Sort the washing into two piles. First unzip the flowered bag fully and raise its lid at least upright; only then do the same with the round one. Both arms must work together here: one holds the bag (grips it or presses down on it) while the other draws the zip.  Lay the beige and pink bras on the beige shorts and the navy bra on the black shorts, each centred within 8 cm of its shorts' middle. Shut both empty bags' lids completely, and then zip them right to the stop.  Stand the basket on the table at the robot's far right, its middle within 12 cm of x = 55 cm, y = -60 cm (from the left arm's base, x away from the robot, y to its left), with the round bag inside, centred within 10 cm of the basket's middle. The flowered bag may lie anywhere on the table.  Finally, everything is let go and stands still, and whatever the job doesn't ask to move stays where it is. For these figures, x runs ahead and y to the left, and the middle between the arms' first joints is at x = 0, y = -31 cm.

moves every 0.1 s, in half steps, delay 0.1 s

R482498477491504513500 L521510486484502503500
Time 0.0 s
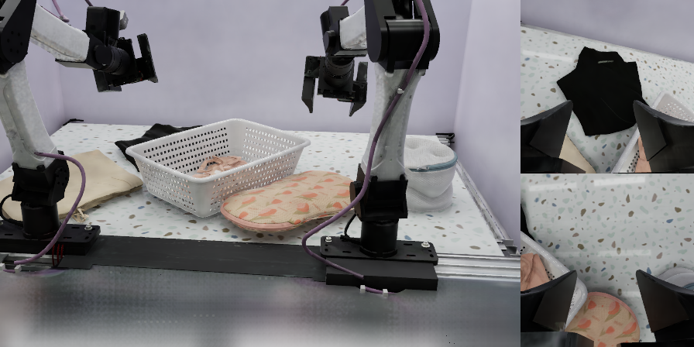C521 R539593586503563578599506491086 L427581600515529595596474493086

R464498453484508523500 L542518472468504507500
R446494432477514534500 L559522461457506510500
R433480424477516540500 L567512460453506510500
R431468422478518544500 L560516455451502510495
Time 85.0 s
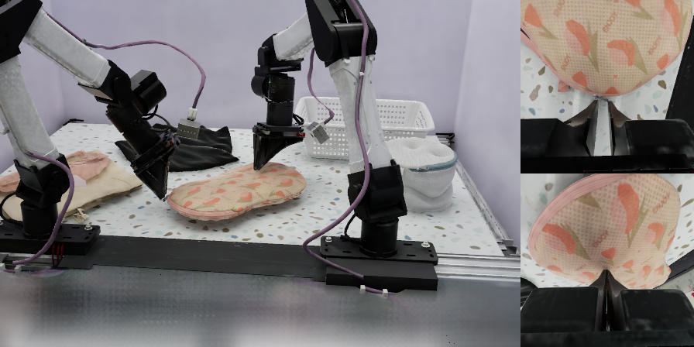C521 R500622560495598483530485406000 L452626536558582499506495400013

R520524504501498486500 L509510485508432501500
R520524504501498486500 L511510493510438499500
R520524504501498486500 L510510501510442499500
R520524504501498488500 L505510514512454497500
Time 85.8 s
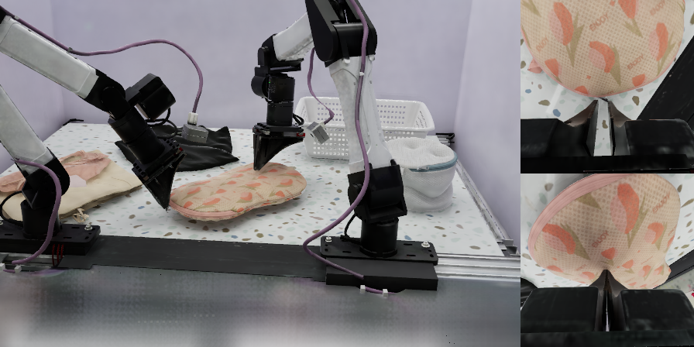C521 R500622560495598483530485406000 L454626526550584518542494409013

R520524504501498486500 L507510513516470497500
R520524504501498488500 L505510516516474497500
R520524504501498488500 L504510520516478497500
R520524504501498488500 L500510524514482497500
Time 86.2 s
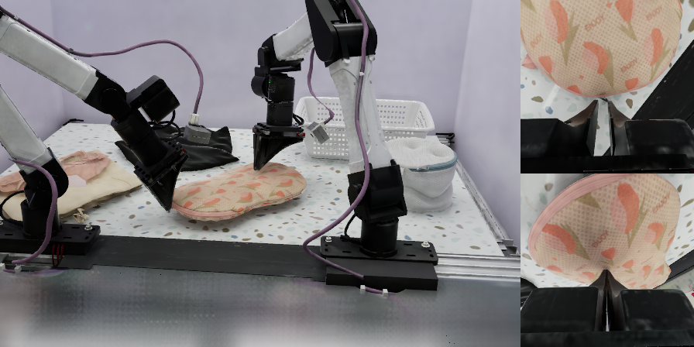C521 R500622560495598483530485406000 L455626524549585522548495412013

R520524504501498488500 L500510526514484497500
R520524504501498486500 L500510526514486497500
R520524504501498488500 L500510526514486497500
R520524504501498488500 L500510524514488497500
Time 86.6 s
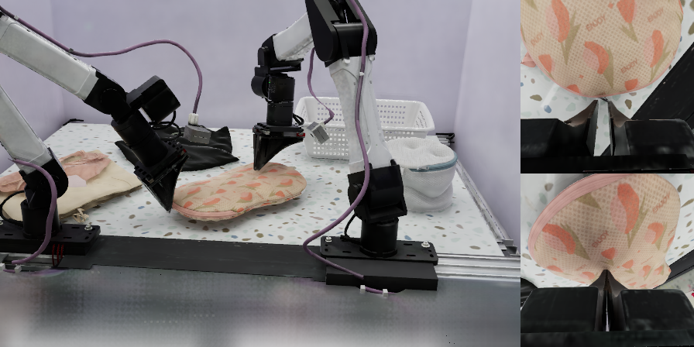C521 R500622560495598483530485406000 L456626524548585523550495414013

R520524504501498488500 L500510524514490497500
R520524504501498488500 L500508524514492497500
R520524504501498488500 L500508524514492499500
R520524504501498488500 L500508522514492499500
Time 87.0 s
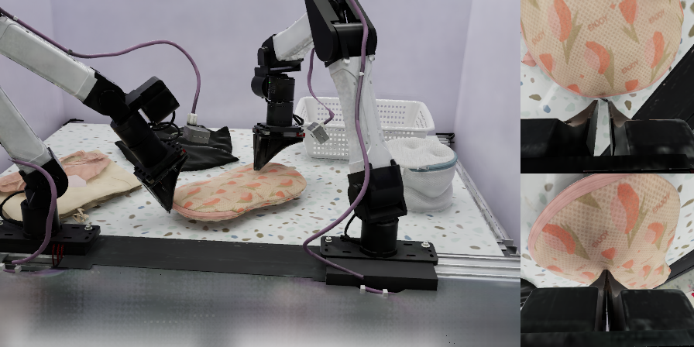C521 R500622560495598483530485406000 L456626524549584524551494414013

R520524504501498488500 L500508522514492499500
R520524504501498488500 L500508522514492499500
R520524504501498488500 L500508524512494499500
R520524504501498488500 L500508522512494499500
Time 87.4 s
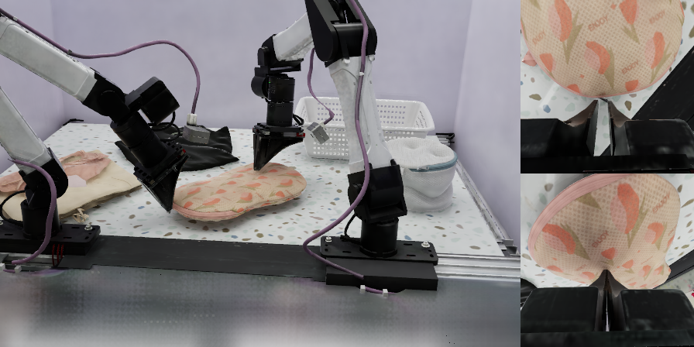C521 R500622560495598483530485406000 L456626524549584525552495415013

R520524504501498488500 L500508522512494499500
R520524504501498488500 L500508522512494499500
R520524504501498488500 L500506518510496499500
R520524504501498488500 L499504512506496499500
R520524504501498488500 L499502506502498500514
R520524504501498488500 L498500500500500500510
R520524504501498488500 L498500502500500500507
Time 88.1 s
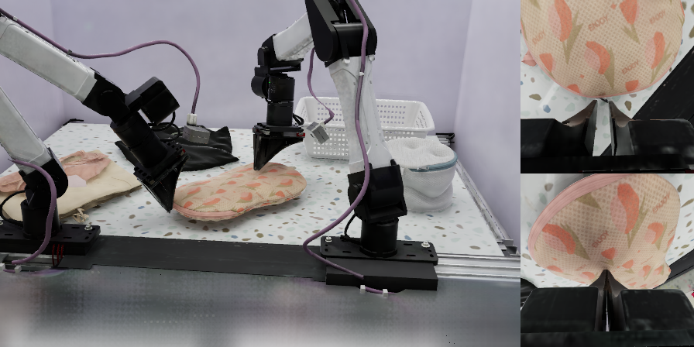C521 R500622560495598483530485406000 L456626524549584524552495415020

R520524504501498488500 L498500504
R520524504501498488500 L503500510506494499500
R520524504501498488500 L507500513512490499500
R520524504501498488500 L508502517516486499500
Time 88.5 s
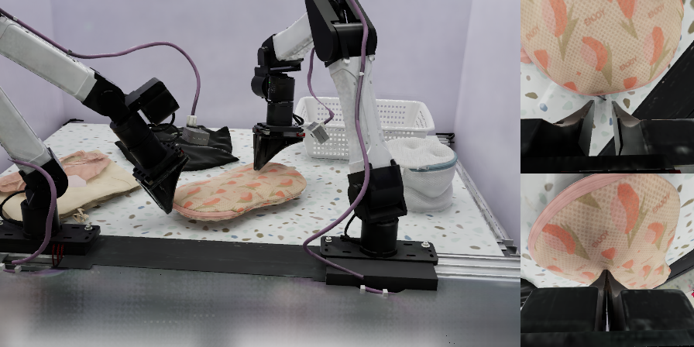C521 R500622560495598483530485406000 L455627522548585522552493415024

R520524504501498488500 L510502519518486498500
R520524504501498488500 L508500523518486496500
R520524504501498488500 L508500523514490495500
R520524504501498488500 L508498521512492495500
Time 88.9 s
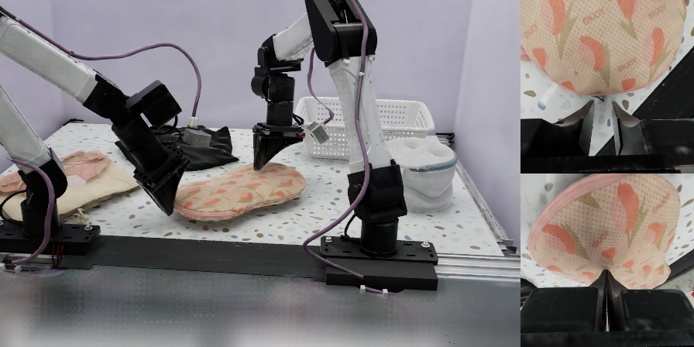C521 R500622560495598483530485406000 L455627522546585526554496416024

R520524504501498488500 L506498522512494495500
R520524504501498488500 L506498522512494495500
R520524504501498488500 L506498520512494497500
R520524504501498488500 L506498518510494497500
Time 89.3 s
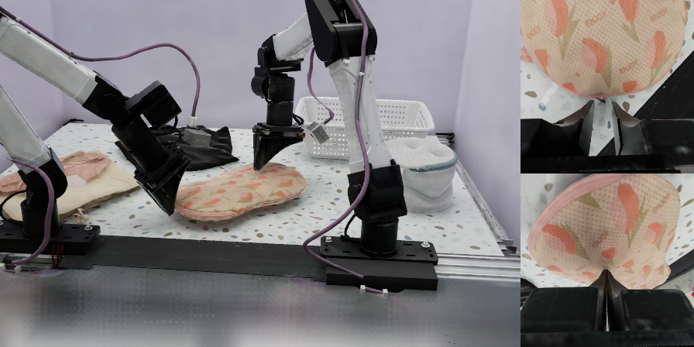C521 R500622560495598483530485406000 L456627523547584527555497417024

R520524504501500488500 L505496514508496497500
R520524504501498488500 L503500506
R520524504501498488500
R520524504501498488500
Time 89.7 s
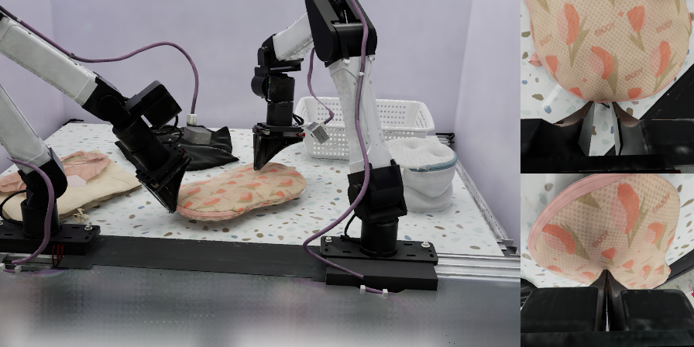C521 R500622560495598483530485406000 L457627525547582533557500418024

R520524504501500488500
R520524504501498488500
R520524504501498488500
R520524504501498488500 L498500498498500500476
R518524504501498488500 L498500498498500500476
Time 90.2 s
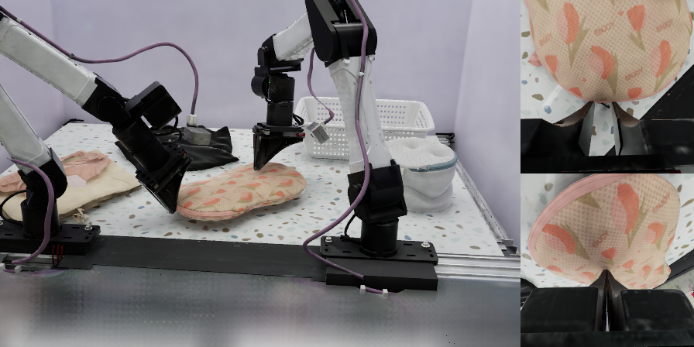C521 R500622560495598483530485406000 L457627525547582533557500418019

R520524504501498488500 L498500498498500500485
R520524504501498488500 L498500498498500500487
R520524504501498488500 L498500498498500500487
R520524504501498488500 L498500498498500500487
R520524504501498488500
R520524504501498488500
R520524502501498488500
R520524504501498488500
R520524504501498488500
R520524504501500488500
R520524504501498488500
R520524504501498488500
R520524504501498488500
R520524504501500488500
R520524504501498488500
R520524504501498488500
R520524504501498488500
R520524504501500488500 L507500487500494502508
R520524504501500488500 L514502475500486502500
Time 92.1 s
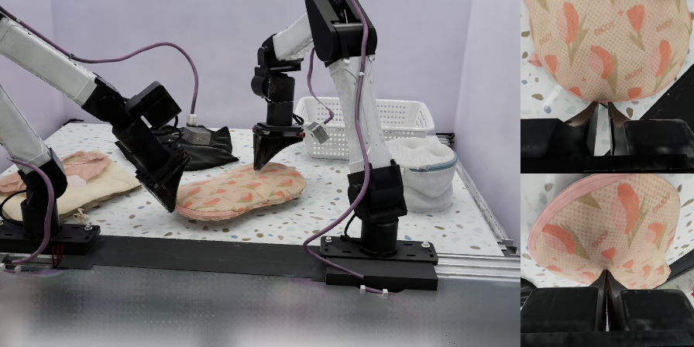C521 R500622560495598483530485406000 L457627525547582533557500418013

R520524504501498488500 L521502466500476502500
R520524504503498486500 L525502462498472502500
R520524504503498486500 L525502464498466502500
R520524504503498486500 L525502464498462502500
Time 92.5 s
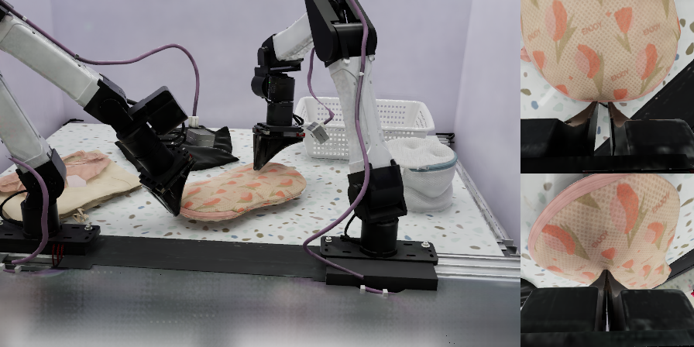C521 R500622560495598482530485406000 L460627520545581538564500423013

R520524504503498486500 L527502466498458504500
R520524504503498486500 L527502468498454504500
R520524504503500486500 L527502470498450504500
R520524504503498486500 L528502473498448502500
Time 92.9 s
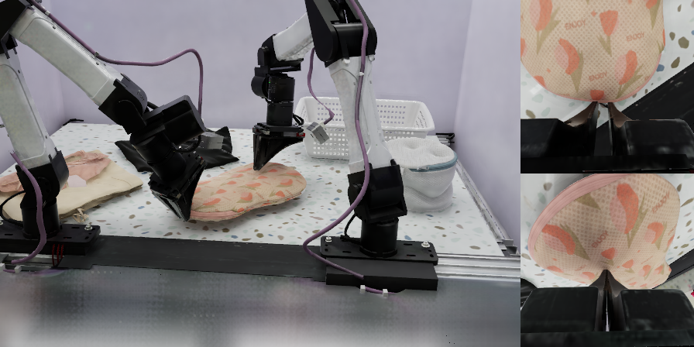C521 R500622560495598482530485406000 L465627515537581545577500436013

R520524504503498486500 L528502479500444502500
R521524506503500486500 L528504481500444502500
R520524504503498486500 L527504486500442502500
R521524506503498486500 L525504492502442502500
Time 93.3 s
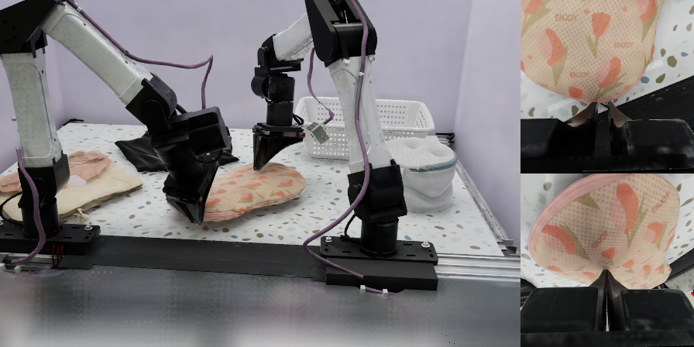C521 R500622559495598482530485406000 L471627511525582551590500456013

R521524506503498486500 L526504494502442502500
R521524506503500486500 L528504496502444502500
R521524506503498488500 L530504499502444502500
R521524506503498486500 L530504503504446504500
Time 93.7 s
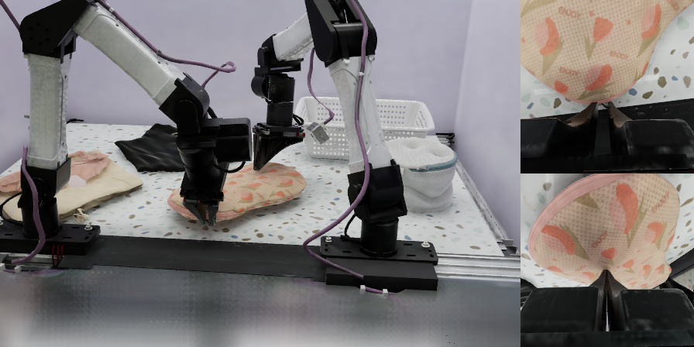C521 R500622559495598482530485406000 L475627511512582555598500479013

R521524506503498486500 L533504509504446502500
R521524506503500488500 L535506513502446502500
R521524506503500488500 L532506519502450500500
R521524506503500488500 L528506518502456502500
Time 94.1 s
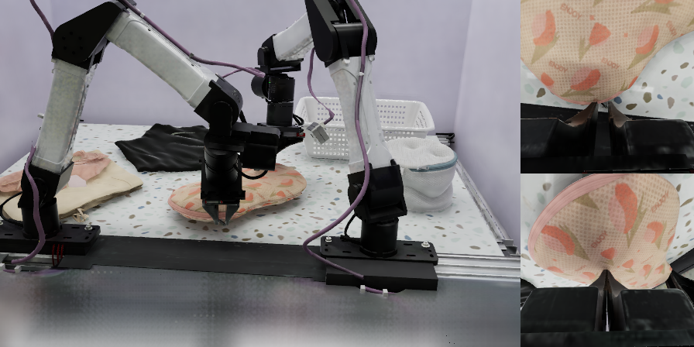C521 R500622559495598482530485406000 L482627512495582558600501506013

R519524506503498488500 L521506516500464502500
R521524506503498488500 L513506511502476502500
R521524506503500488500 L511506511502484502500
R521524506503500488500 L509506511502488502500
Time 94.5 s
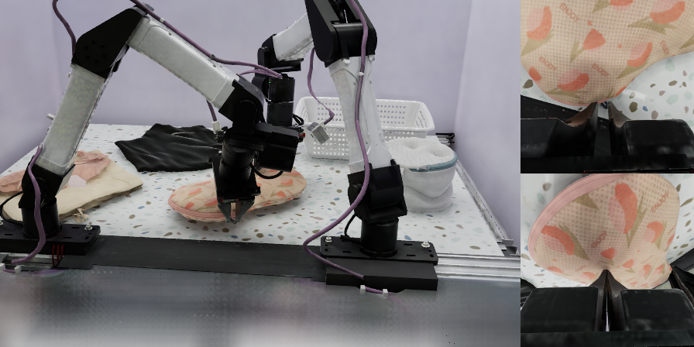C521 R500622559495598482530485406000 L486627513487582556598500522013

R521524506503500488500 L515506515502490504500
R521524506503500488500 L518506517502490504500
R521524506503500488500 L520506518502490504500
R521524506503498488500 L516506517504494502500
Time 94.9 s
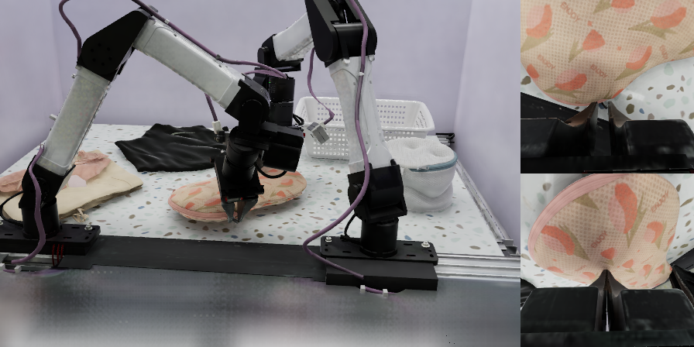C521 R500622559495598482530485406000 L486627514483582554596501527013

R519524506503498488500 L516506517506496499500
R519524506503500488500 L514506517506498499500
R521524506503500488500 L516506517506498497500
R521524506503500488500 L518506517506498497500
R519524506503498488500 L518506517508498497500
R521524506503498488500 L516506517508498497500
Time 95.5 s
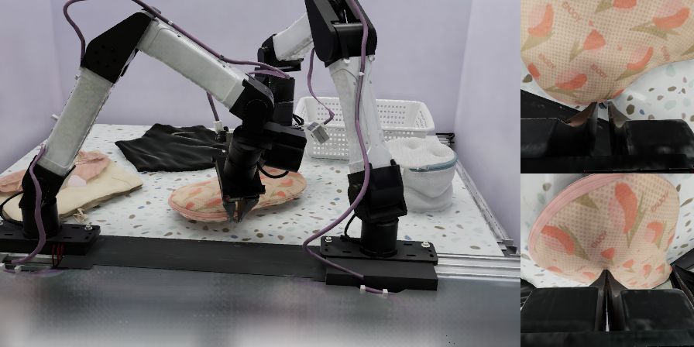C521 R500622559495598482530485406000 L487627514481583553596503529013

R519524506503498488500 L513506515508498497500
R518524504503500488500 L511504515508500497500
R518524504503498488500 L511504515506500495500
R518524504503498488500 L511504513506500495500
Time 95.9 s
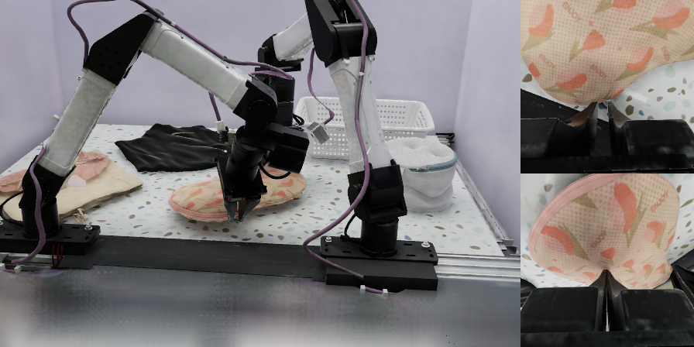C521 R500622560495598483530485406000 L487627514480582553595504529014

R518524504503500488500 L511504513506500495500
R518524504503498488500 L509504513506500495500
R518524504503498488500 L509504513506500495500
R518524504503498488500 L509504513506500495500
R518524504503500488500 L511504513506500495500
R518524504503500488500 L509504513506500495500
R518524504503498488500 L509504513506500495500
R518524504503498488500 L509504513506500495500
R514496503501500490490 L505502508504500498514
R508468501501500494500 L498500500500500500514
R510446495504490496514 L498500500500500500511
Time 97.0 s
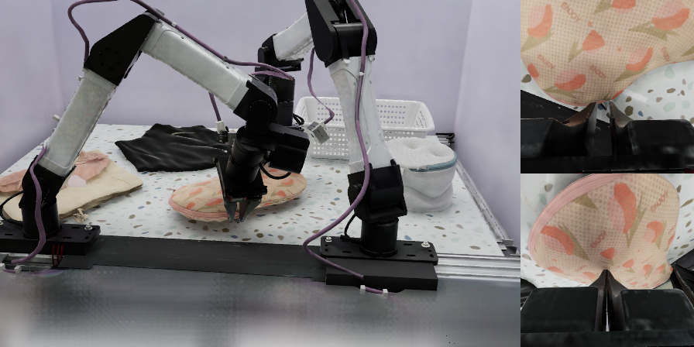C521 R500622560495598483530485406000 L487628514480582553595504530016

R509426487508482499507 L489494493
R514426475512470501508 L488488475498504500500
R517426464516458503500 L486484459498506496500
R523430460522450504508 L462484453494508480500
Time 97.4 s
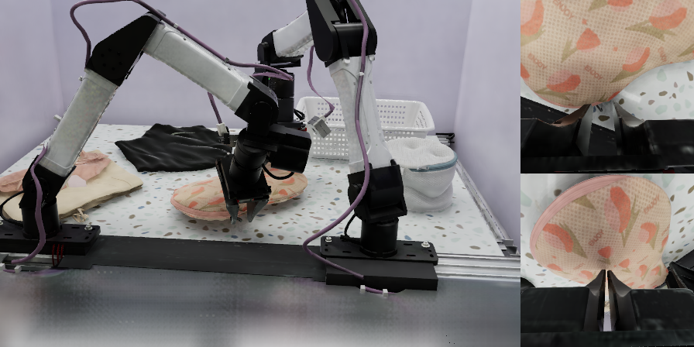C521 R502620560500599485535486407007 L490629516483582554595499532027

R524438454524446502507 L434482452493510468500
R522450456526442502511 L413474451492514457507
R517458462526442502507 L428464454491514445507
R517460466528440504510 L440470455489514441508
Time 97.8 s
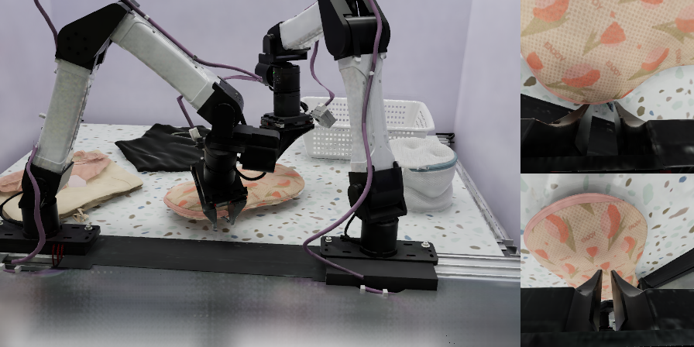C521 R507616555503600493551492414015 L481629513491584554595490530028

R517460470528440504506 L440484455489516443500
R517460470530440503510 L441490463489516447505
R516460473530440503507 L443492471489516447500
R516462473530440503511 L453492494487516445500
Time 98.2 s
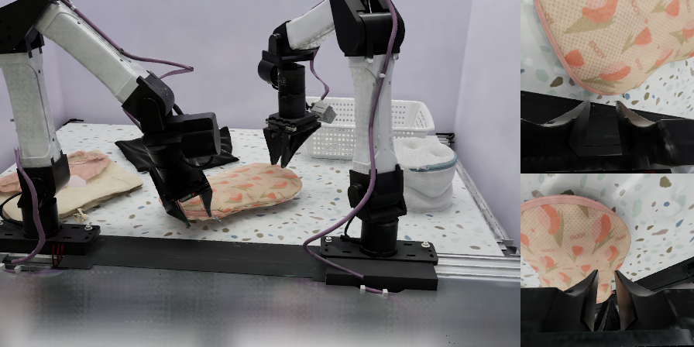C521 R511615549505600504573499431028 L469625510521582552588460527037

R516462475530440503507 L457494512487518447500
R516464475530440503510 L462498529486522449500
R514464475530440501506 L467498535488526451500
R514466477530440501510 L473500530488532451500
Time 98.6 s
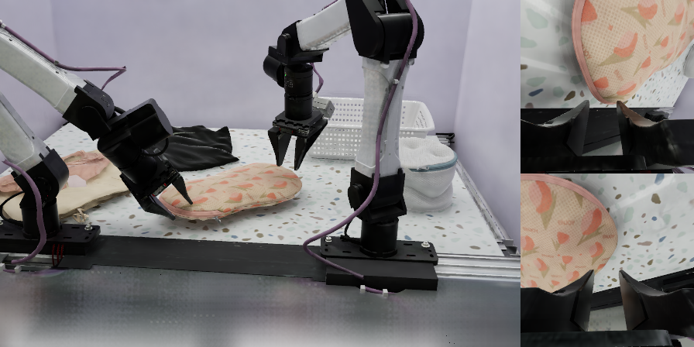C521 R515613545503599514586504449038 L461624515542576551573439531038

R512468477530440501507 L478502520490540451500
R514470477530440501511 L495504508494546456500
R514470477532440501507 L512508495497552462500
R512470477532438503510 L540504478502554472500
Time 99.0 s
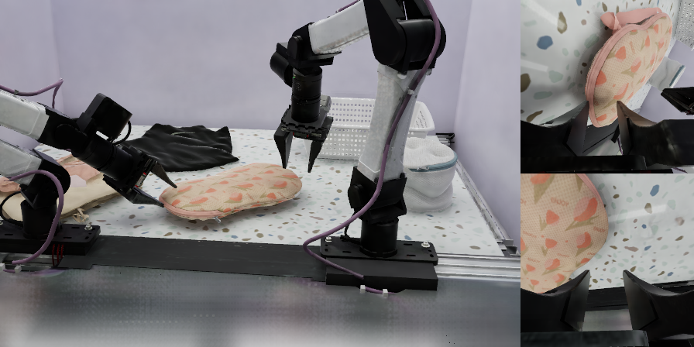C521 R518612540500597524596507472049 L453623530556565552552424538038

R512470479532438503506 L558496473506550475500
R510470479530438501510 L566486478514544475500
R508472479530438501507 L561480487518536474500
R508474477528438504511 L556480493518530474500
